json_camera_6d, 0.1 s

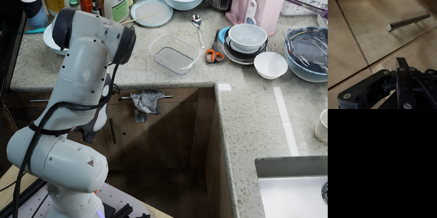R -294 32 1609, 25 -3 97, -40 90 13, 0. Camera 1137, 0 -59 -81
{"arm": {"position": [-0.294, 0.032, 1.609], "rotation": [0.878, 0.425, -0.218, -0.405, 0.905, 0.132], "gripper": 0.000}}

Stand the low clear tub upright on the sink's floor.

{"arm": {"position": [-0.261, 0.033, 1.534], "rotation": [0.875, 0.347, -0.337, -0.357, 0.934, 0.033], "gripper": 0.000}}
